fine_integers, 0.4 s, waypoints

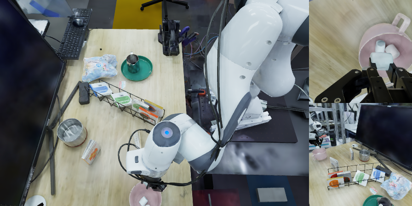R 401 377 158, 16 17 -97, -77 64 -1, 23. Camera 367 506 972, 2 -50 -87, -100 -3 0
40065,37699,15768,-12382,26409,1306,2257

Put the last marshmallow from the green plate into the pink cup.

40287,41136,14669,-12393,26393,1303,2322
